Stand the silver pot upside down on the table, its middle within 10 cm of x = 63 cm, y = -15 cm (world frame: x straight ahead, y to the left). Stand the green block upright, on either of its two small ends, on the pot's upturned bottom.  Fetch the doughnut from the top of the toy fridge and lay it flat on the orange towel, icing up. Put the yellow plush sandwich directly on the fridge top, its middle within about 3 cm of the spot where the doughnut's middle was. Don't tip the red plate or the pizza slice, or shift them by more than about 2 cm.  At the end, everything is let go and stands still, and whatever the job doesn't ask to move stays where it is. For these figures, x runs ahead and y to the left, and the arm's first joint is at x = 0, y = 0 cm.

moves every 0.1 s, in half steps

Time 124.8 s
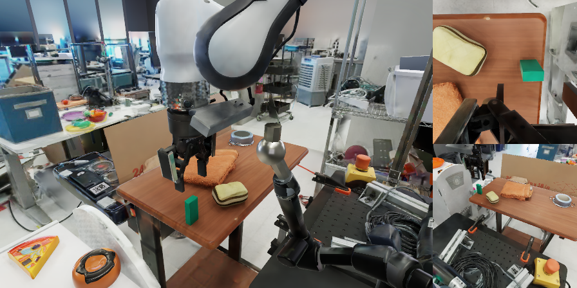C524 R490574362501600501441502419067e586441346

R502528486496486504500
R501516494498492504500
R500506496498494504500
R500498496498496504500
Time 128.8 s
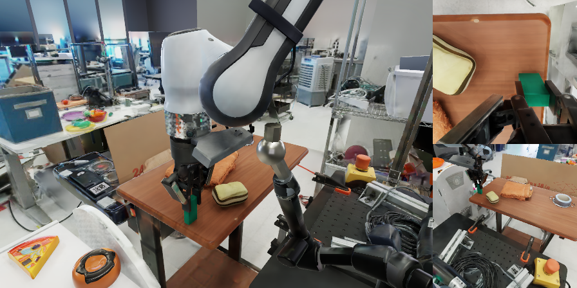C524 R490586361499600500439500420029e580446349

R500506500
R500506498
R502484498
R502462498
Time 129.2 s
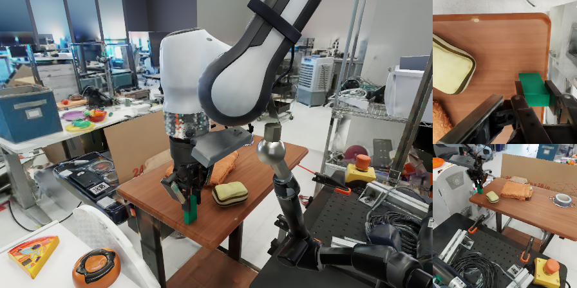C524 R489586361500600500439500420029e580446349

R502426498
R502392498
R505386495
R511394491
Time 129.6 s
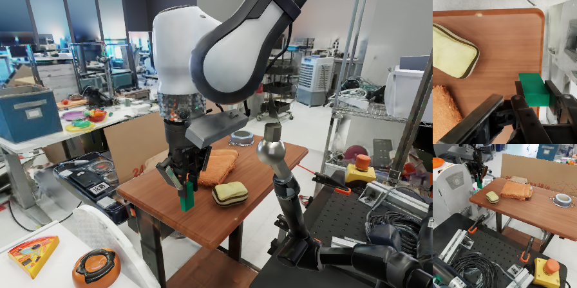C524 R488578362500600501439501421029e583443348

R515426490
R517456490
R517476492
R517484492
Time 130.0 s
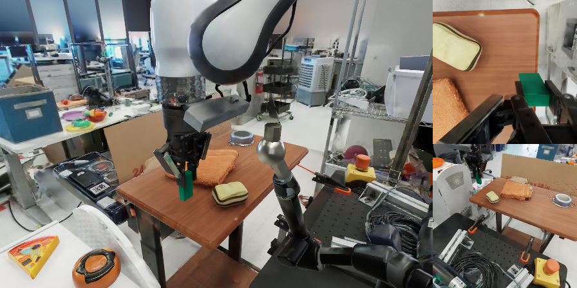C524 R488571362500600501438501421029e586440347

R517484492
R515484492
R515484494
R512484497
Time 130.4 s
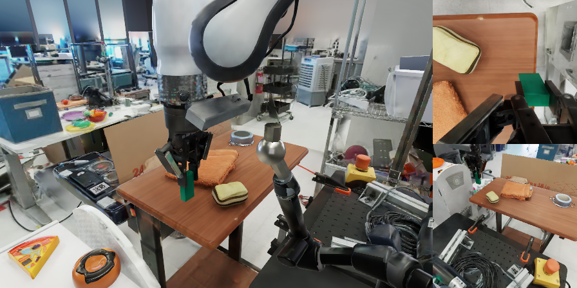C524 R489570361500600500439500421029e587440346

R510488499
R506494501
hold
hold
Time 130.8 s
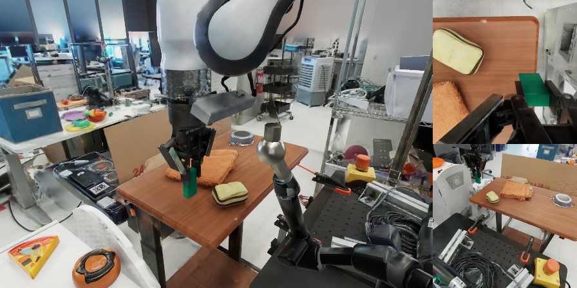C524 R490569361500600499440499420029e589439346

R496504500
R496502500
R496502500
R496502502
R496502502
R496502502
R496502502
R496502502
R496502502
R496502502
R496502502
R496502500
R496502500
R498502518500502502490
R502500538500506504490
R517498577500508504490
R530498608500508504490
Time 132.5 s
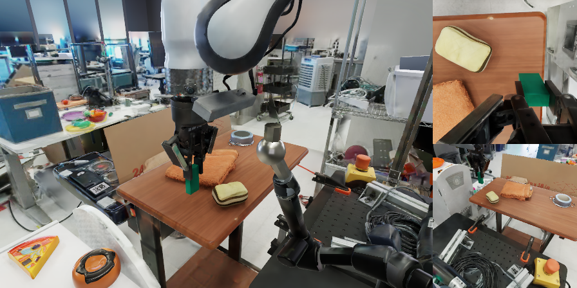C524 R492569367500600499437499422029e590439348

R546498638500508502490
R558498654500510500490
R568498657498510498490
R573498654498510496490
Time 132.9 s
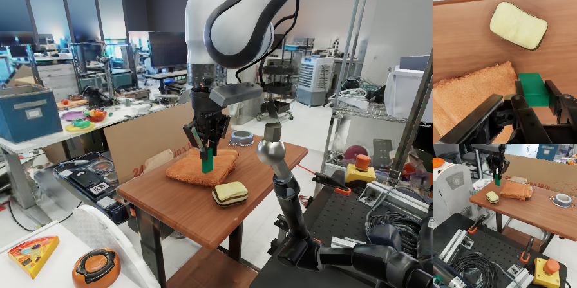C524 R500569391500600498432499426029e592439354

R567496651498508498490
R561496650498508498490
R555496651498508498490
R552498653498508498490
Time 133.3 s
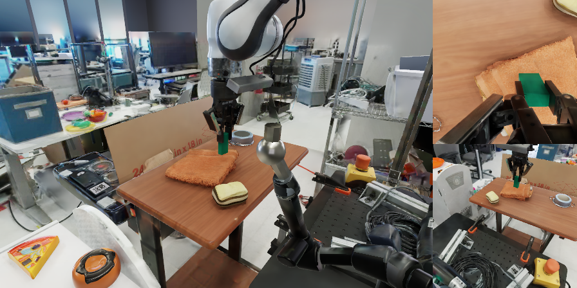C524 R511568416500600498428499430029e594440361

R548500657498508498490
R548502659498508500490
R546502660498508500490
R545502662498508500490
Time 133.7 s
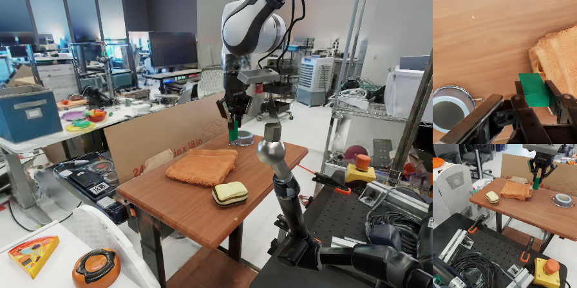C524 R520568441500600498425498434029e594444369

R542502658498508498490
R538502654498508498490
R532508641498508498490
R527512628498506500490
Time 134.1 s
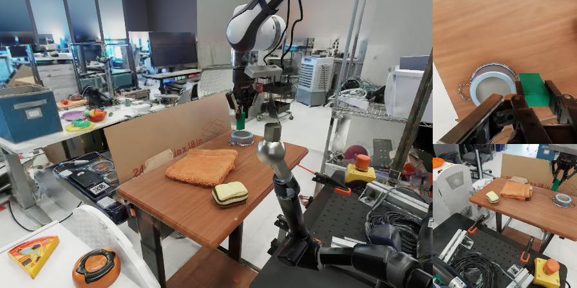C524 R528568463500600497421498438029e593450378

R509528610504504502490
R495544596509502505490
R489552563508500501490
R487556541508498501490
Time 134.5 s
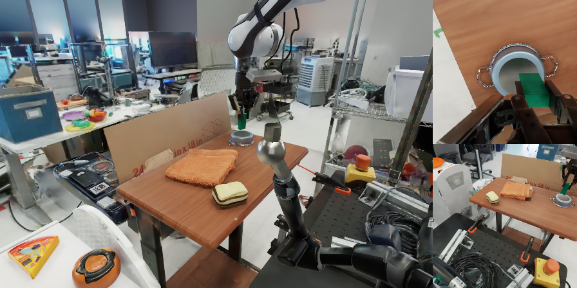C524 R530574475498600499420498440029e592457385

R487544525506498499490
R492530519506498501490
R497516510504498498490
R502506502502498498490
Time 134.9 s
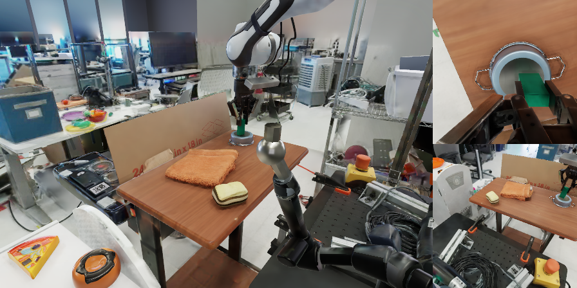C524 R529579476499600499420498440029e590461387

R502504502
R502504502
R502504502502498498540
R502504502502498498540
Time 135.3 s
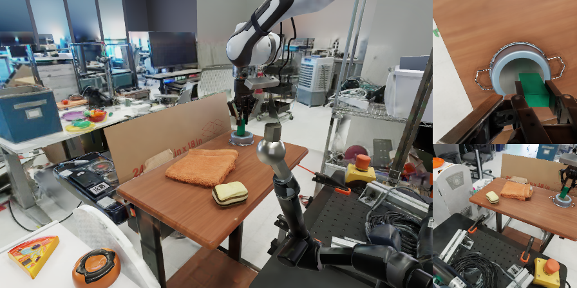C524 R529579476499600499420498440033e590461387

R502504502502498498540
R502502502502498498540
R502500504502498498532
R500498504502498498522
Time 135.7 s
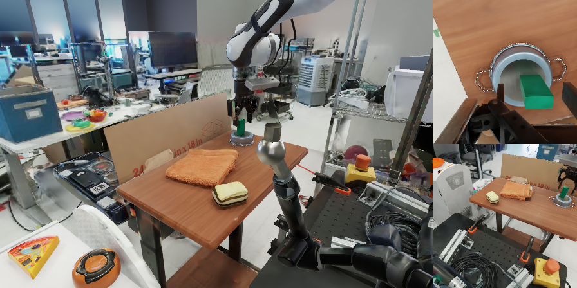C524 R529579476499600499421499439071e590461387

R500498502502500498512
hold
hold
hold
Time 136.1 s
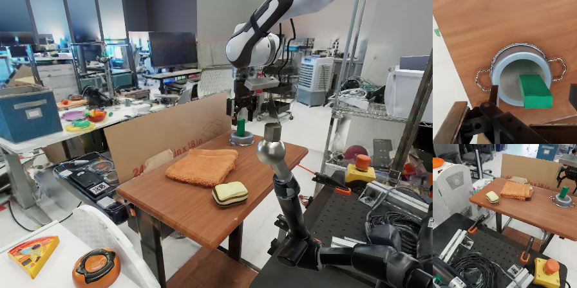C524 R529579476500600499421499439079e590461387

hold
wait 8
R500478500
R498456500
R493420487498496500508
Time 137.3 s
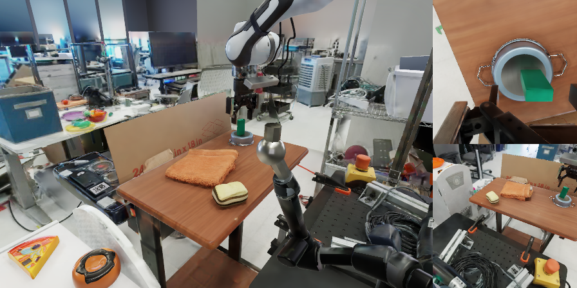C524 R529577478499600501421500439080e590460386

R493388471496492500508
R475392419492478497507
R459410372490466497500
R445440334489454495500
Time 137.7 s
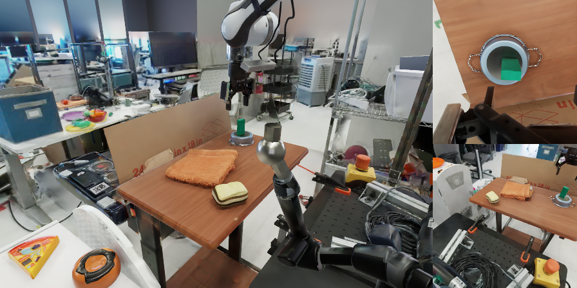C524 R522563470499600501427500432087e591454381

R445462314489448495500
R450472309489444495500
R456474312489444495500
R459472316489444493500
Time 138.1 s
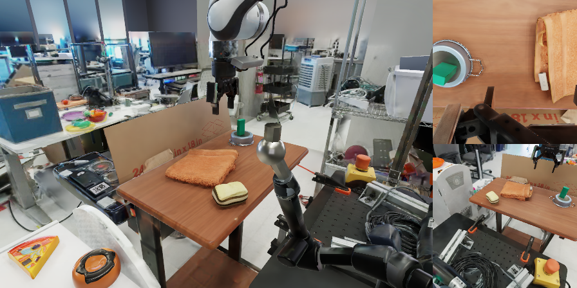C524 R509560444501600497446498416087e590448372

R461470320489444493500
R460468324489444493500
R460468326489444495500
R460468328489442495500
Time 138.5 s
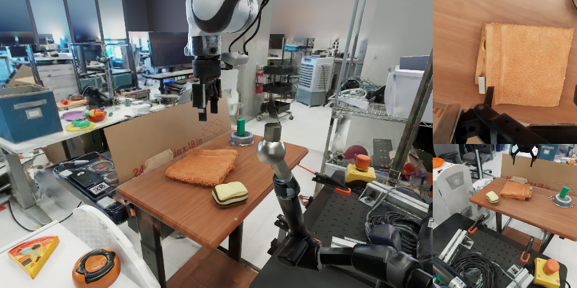C524 R497556418504600494469495405087e590444364

R460468330491442495500
R459470332491442493500
R459472334491444493500
R459476336491444493500
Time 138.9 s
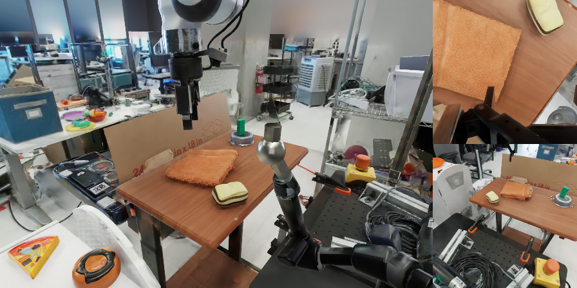C524 R487553392507599492495493400087e587443358

R455476338491444493500
R454478340491442493500
R450484339491442493500
R448492341489442493500
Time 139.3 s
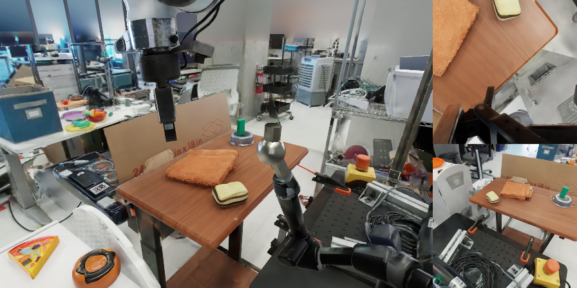C524 R479550366511599492522490403087e584443352

R446498341489444493500
R446502341489444493500
R446504339489444493500
R450506343489444491500
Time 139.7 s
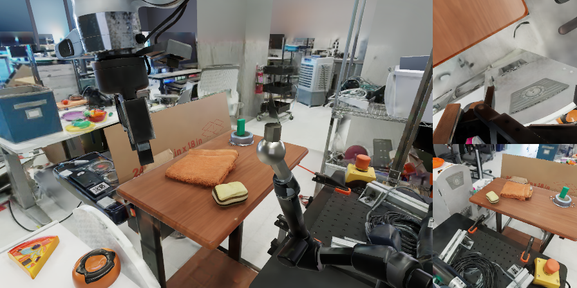C524 R471550340515599492546486412087e577448347

R452508347489446491500
R456510364491450493500
R460510376491454493500
R468508400491462493500
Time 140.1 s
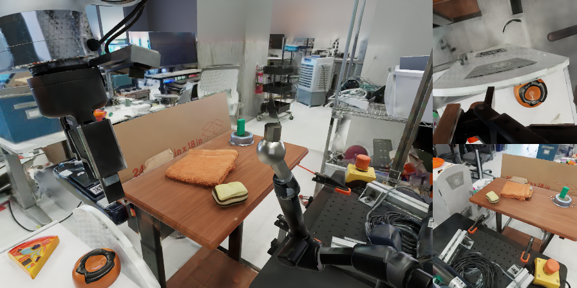C524 R465551319518598493564483425087e569455341

R472506416493466493500
R479504439493474493500
R485502456493478493500
R493498473495484495500
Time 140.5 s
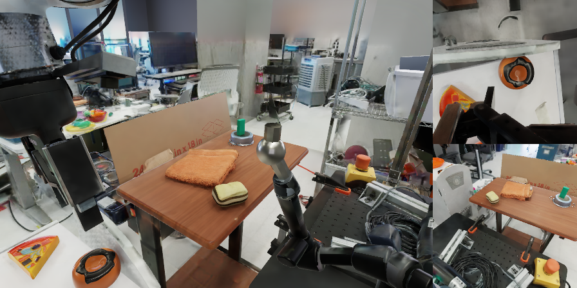C524 R462552309519598494570482431087e564461338

R497496488495488495500
R503494494495490495500
R505494495496490496500
R507494495496490496500
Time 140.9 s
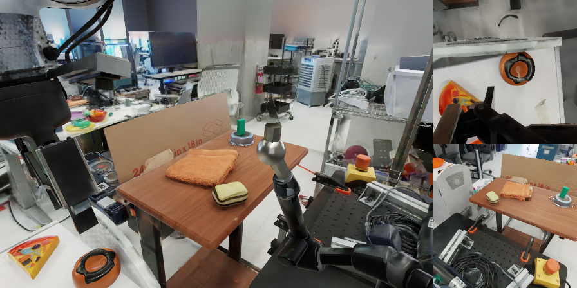C524 R461552309520598494571481433087e563462337

R507496495496490496500
R505496495496494496500
R503498494
R500500496
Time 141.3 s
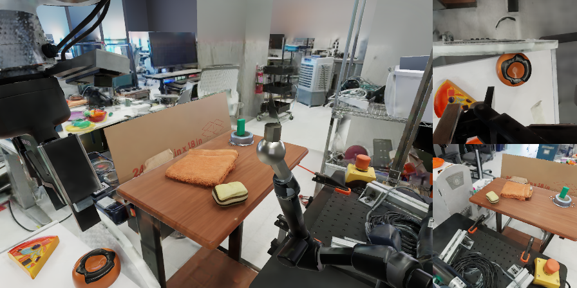C524 R461552308522597494573480435087e563463337

hold
hold
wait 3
R498522500500500502500
R494546499
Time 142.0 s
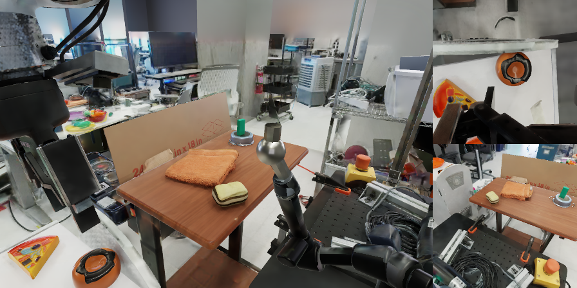C524 R461553308522597493573479435087e562464337

R494580501500500504500
R494606503
R497608508501498506500
R501600512503498506500
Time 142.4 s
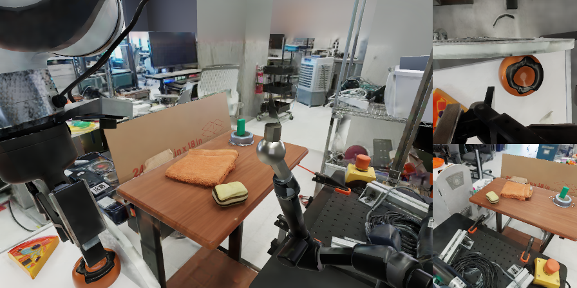C524 R461566307523597492573477436087e560468338

R501572512503498506500
R501550512503500506500
R503528510504500504500
R507514511504500502500
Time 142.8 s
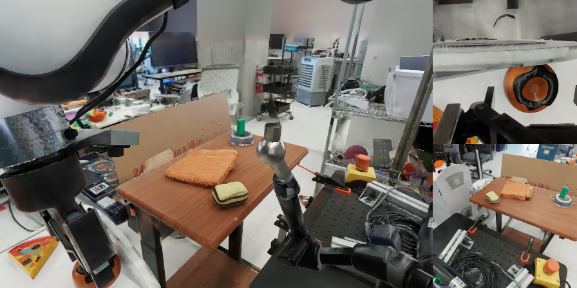C524 R462574307523597491573477436087e558470338

R505508511
R503506510
R503506510
R503506510
R503506510504500502460
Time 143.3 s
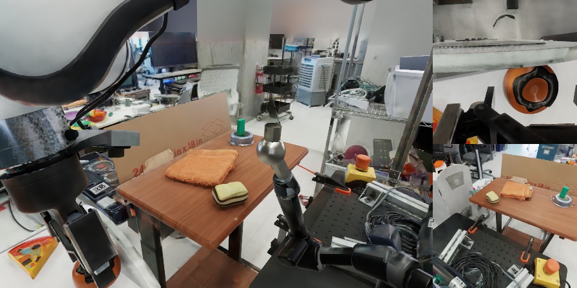C524 R462574307523597491573477436085e558470338

R503506510504500502460
R503504510504500504460
R501502506502500504460
R504500504502500502460
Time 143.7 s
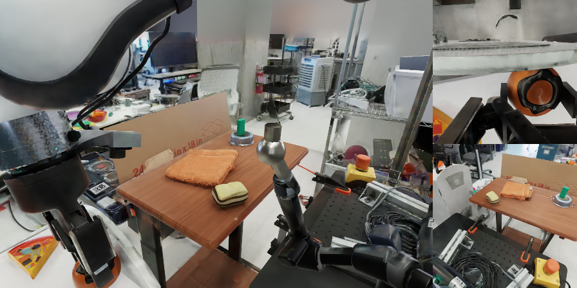C524 R462575308522597492573478435060e559470338

R506500503502500500460
R506500503502500500460
R504500502500500500460
R504500502
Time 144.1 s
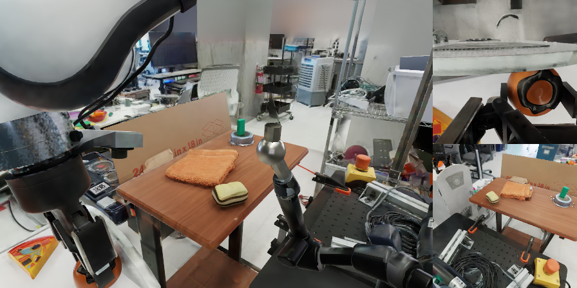C524 R462575308521597493574479436060e559469338

R504500502
R504500502
hold
R498478498
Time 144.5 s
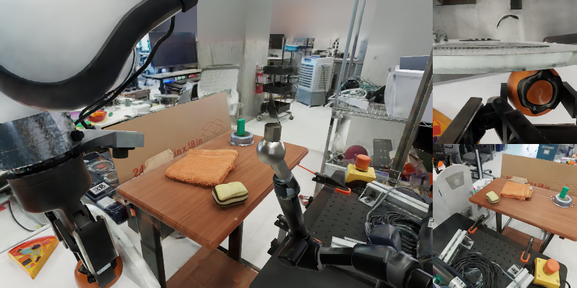C524 R463574309521597493574479436060e559468338

R495456493
R489418489
R486384482
R484384478
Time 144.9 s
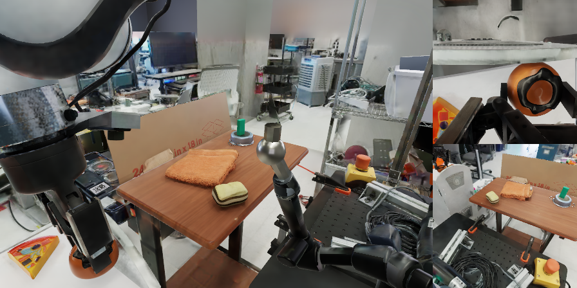C524 R462566309521598494574480436060e561466338

R487398474
R491436475
R493466475
R495482477495504495490
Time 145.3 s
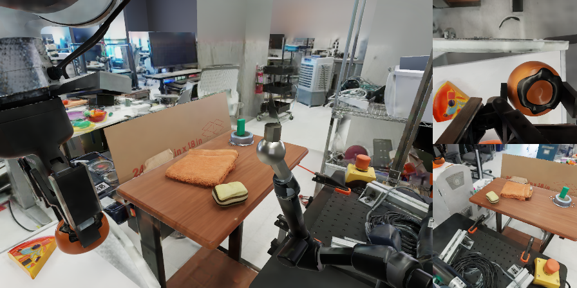C524 R461557309520598495575481436060e562464337

R494488479495504495490
R494488479495504495490
R492488479494504497490
R488488480496504498490
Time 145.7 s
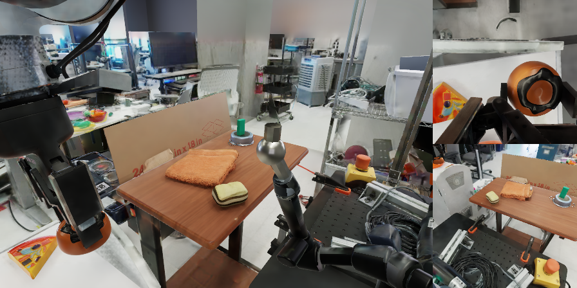C524 R462556307522597494574480436060e562464337

R486492484
R487494490
R490498497
R494498501
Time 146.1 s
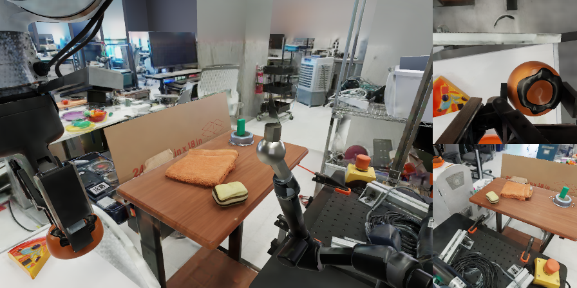C524 R460556305522597493573479435060e561466336

R498498504
hold
hold
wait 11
R504498517498504504490
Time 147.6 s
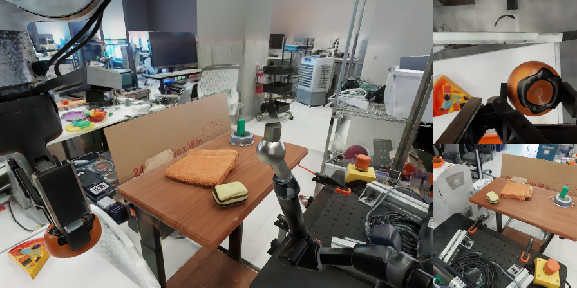C524 R460556306522597493573479435060e561466336

R504494531495508505490
R515492574495514505490
R525490612495520505490
R539490648497524506490
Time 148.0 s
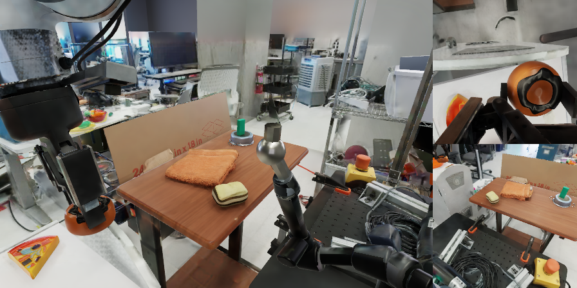C524 R462555317521597490568478430060e564462341

R549490667497526506490
R556496672497526506490
R559500670497524506490
R559512666499524506490
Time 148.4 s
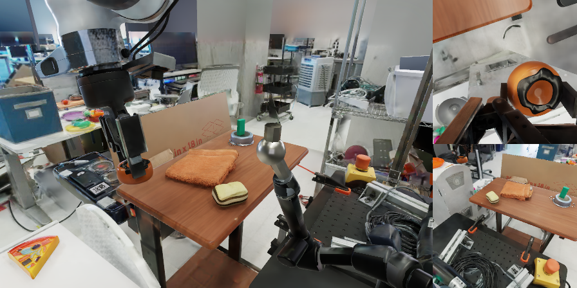C524 R469555345520597487555478419060e571455351

R557520662499524506490
R556532658499524508490
R554540655499526508490
R552546655499526508490
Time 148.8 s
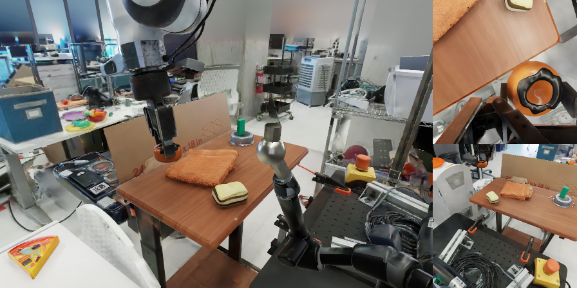C524 R477559369518597485543478412060e576451357

R550548655499526506490
R546548654499526506490
R542550654499526508490
R533552645499524508490
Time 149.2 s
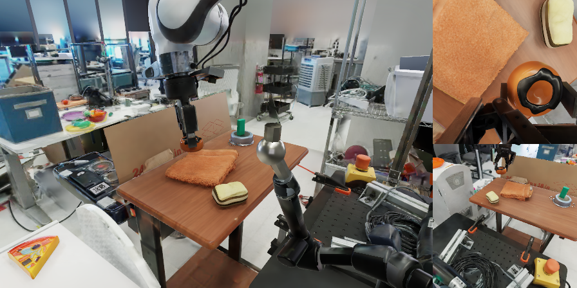C524 R488565398515597482524479405060e580452366

R526556636499522508490
R515570611499516506490
R504582589501510506490
R489586559501502506490
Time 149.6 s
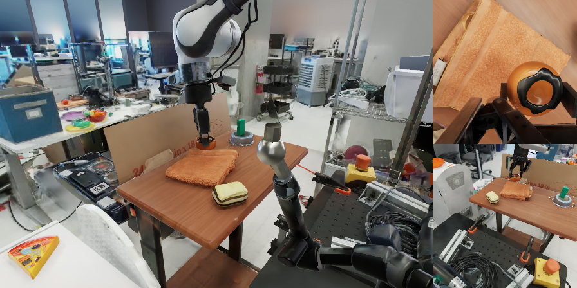C524 R496573414513597481514480403060e581455372

R480588536501498506490
R474572519501494506490
R472558513501494506490
R479538508500494504490
